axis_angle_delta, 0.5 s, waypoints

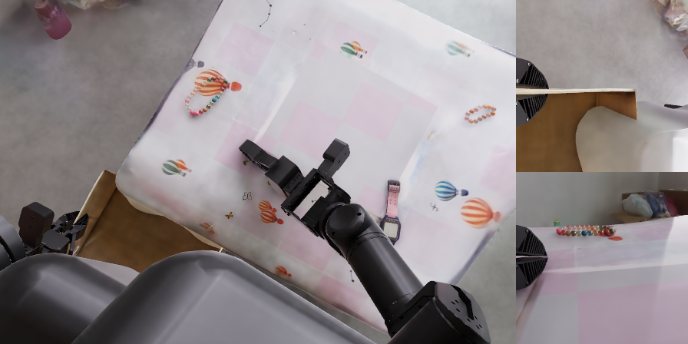R 331 147 15, 24 88 -40, -9 -39 -92, 0. L 29 407 -61, 57 0 -82, 0 -100 0, 3. Camera 150 25 981, 15 8 -99, 46 -89 0

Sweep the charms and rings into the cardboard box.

right position: -4.1 1.1 -0.1; rotation: 0.04 -0.02 1.00 6.2
left position: 0.0 0.0 0.0; gripper: 0.0
